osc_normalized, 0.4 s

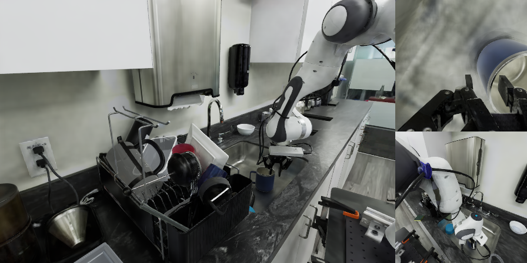R 413 -345 -59, 0 -1 -100, 90 43 0, 38. Camera 241 564 472, 54 -77 -34, -82 -57 -1

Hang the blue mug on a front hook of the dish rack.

[0.001, 0.000, 0.000, 0.000, 0.000, 0.000, 0.23]
